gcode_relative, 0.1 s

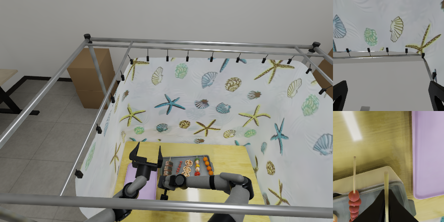R 334 21 119, 22 11 -97, 14 98 14, 3. L 324 100 578, 99 -8 13, 7 99 10, 89. Camera -65 16 1212, 69 2 -72, 6 -100 2

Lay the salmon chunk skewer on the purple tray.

T1 G91 G1 X-2.7 Y17.9 Z1.7 A0.4 B0.0 C0.8 S0.0
